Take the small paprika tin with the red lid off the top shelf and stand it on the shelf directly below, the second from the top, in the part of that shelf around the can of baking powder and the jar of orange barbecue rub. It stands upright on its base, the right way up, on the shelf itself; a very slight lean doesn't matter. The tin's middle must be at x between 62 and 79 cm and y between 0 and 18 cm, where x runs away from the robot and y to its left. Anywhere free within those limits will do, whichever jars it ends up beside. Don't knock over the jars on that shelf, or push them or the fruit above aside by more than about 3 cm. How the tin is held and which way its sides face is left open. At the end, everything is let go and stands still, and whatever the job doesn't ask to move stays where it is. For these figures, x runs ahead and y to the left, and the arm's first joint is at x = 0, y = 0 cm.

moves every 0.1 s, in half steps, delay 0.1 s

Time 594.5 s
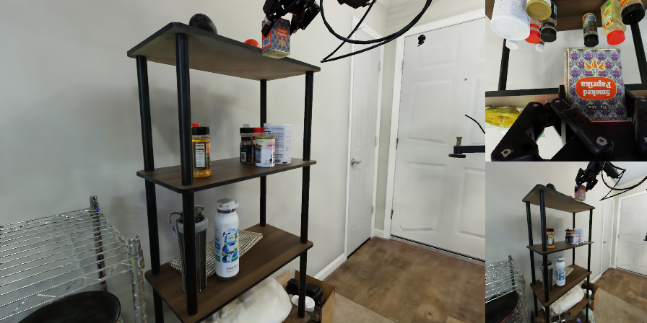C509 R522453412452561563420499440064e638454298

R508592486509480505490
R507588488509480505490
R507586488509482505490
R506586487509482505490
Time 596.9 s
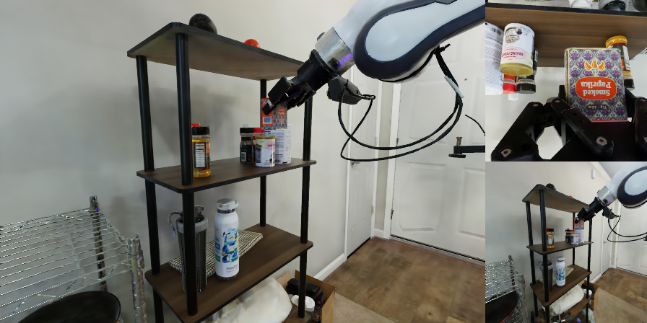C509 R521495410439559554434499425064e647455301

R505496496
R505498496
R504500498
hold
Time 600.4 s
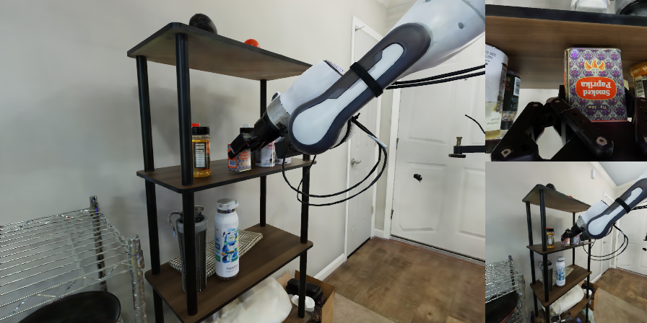C509 R498526429439558553434500424064e614453328

R490516508
R491514506
R491510506
R492504505
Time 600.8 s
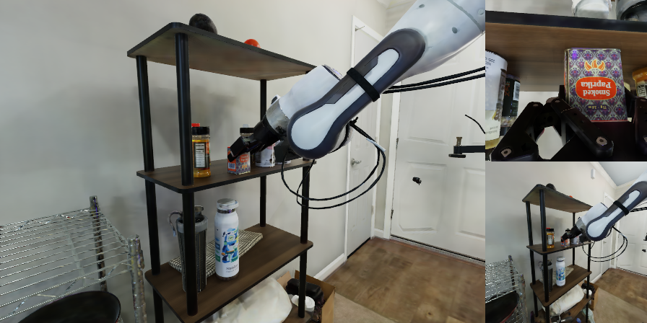C509 R498528429439558554434500425064e613453329

R493504503
R493504503
R493504503
R493504503
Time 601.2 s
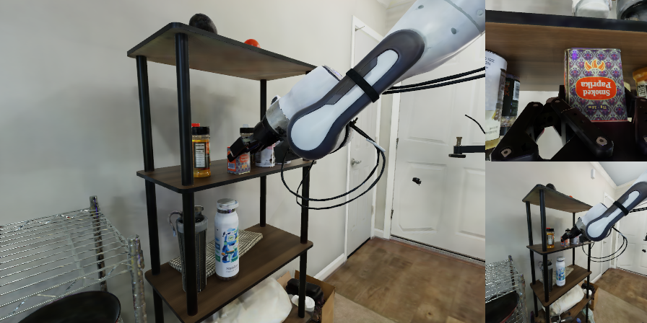C509 R498528429439558554434501425064e613453329

R493504503
R496504502
R496504502
R499504502
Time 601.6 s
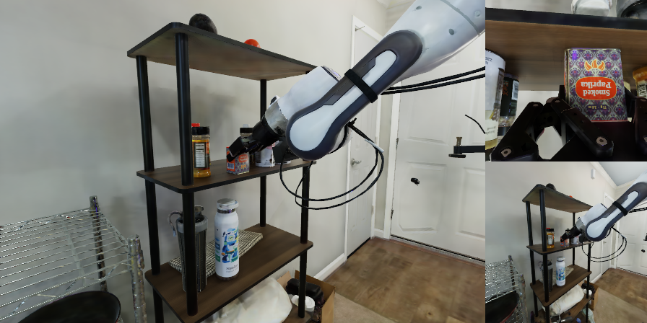C509 R497528430438557554435500424064e612453329

R500504500
R503504499
R503504499
R503504499
R503504499
R503504499
R503504499
R501504498
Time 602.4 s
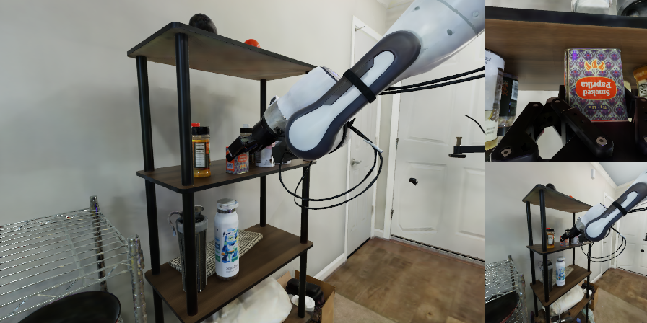C509 R497528430438557554434500425064e612453329

R501504498
R501504498
R501504498500500500524
R501504498500500500524
R501504498500500500524
R501500498500498500517
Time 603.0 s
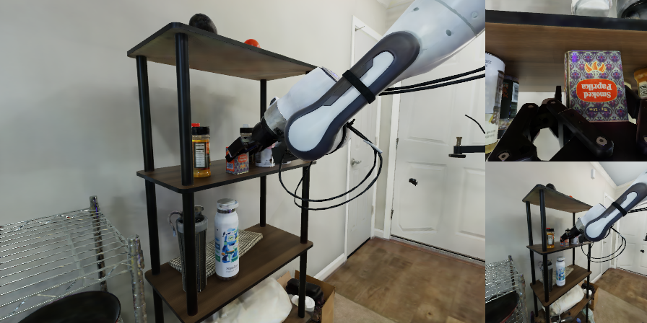C509 R497530430439558553434500425080e612453330

R501490498502498501508
R502484497
R500484496
R500484496
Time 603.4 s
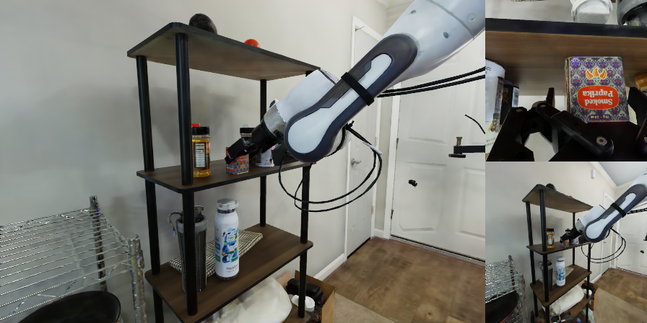C509 R497530430439559553434500425088e611453330

R501486498
R501492498
hold
hold
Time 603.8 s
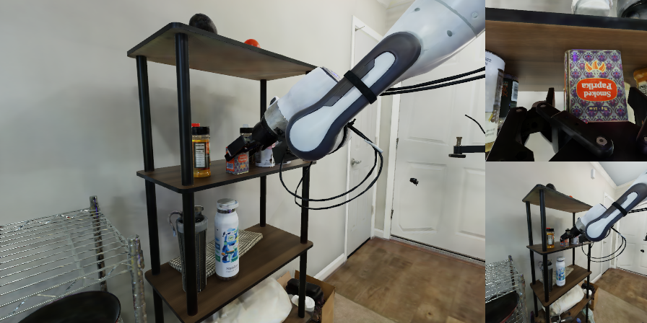C509 R497528430438558554435500424088e612453330

R516492486
R530482474
R549468457
R567458445
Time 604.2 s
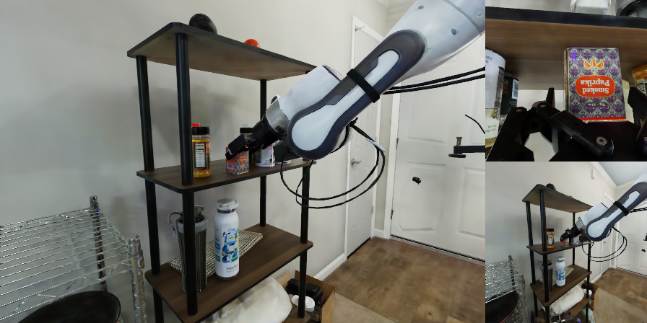C509 R498526428437557554435500424088e615452328

R563466447
R568466446
R564472448
R561476453
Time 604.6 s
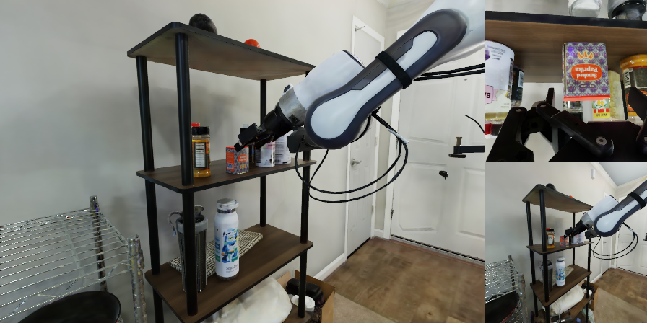C509 R505519422437556553435499424088e625451321

R553482460
R546486467
R540490473
R534492479
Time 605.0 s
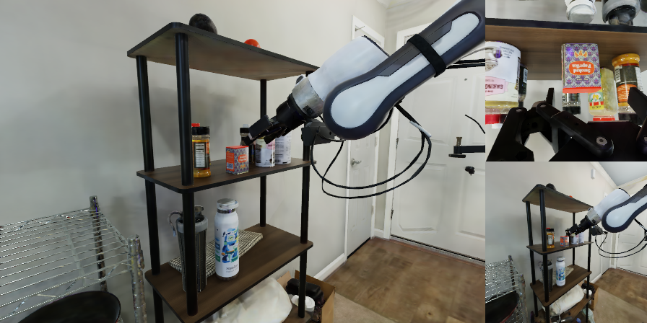C509 R511516417437556553435499424088e632451315

R529494483
R527496486
R524496487
R524496487
